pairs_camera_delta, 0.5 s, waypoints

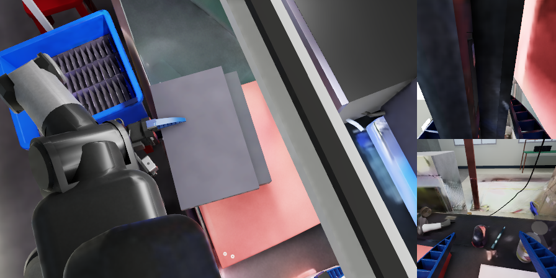R 353 346 849, 83 -37 41, 49 84 -24, 102. L -74 -42 1023, 96 -26 5, 2 28 96, 67. Camera 1158, 0 -29 -96

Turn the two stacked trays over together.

L: position x=-53 y=-31 z=+76 rotation rx=+0.1 ry=-1.1 rz=-3.4 grip=-41
